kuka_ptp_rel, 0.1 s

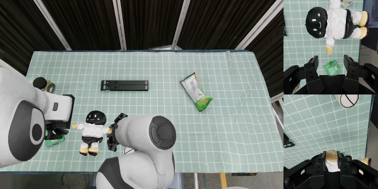R joints 87 -17 -42 -157 30 170 74, 333 102 214, 13 51 -85, -97 25 0, 22. L joints 28 -38 -26 -154 -18 118 59, 350 254 276, 0 0 -100, -100 -2 0, 53. Camera 239 -25 839, 37 2 -93, 3 -100 -1

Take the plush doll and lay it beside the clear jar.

R: PTP_REL {A1 4.43, A2 3.57, A3 -4.48, A4 3.49, A5 5.63, A6 -2.37, A7 -4.70}
R: GRIP(0.3)
L: PTP_REL {A1 0.83, A2 0.37, A3 1.34, A4 0.59, A5 1.04, A6 -0.37, A7 1.30}
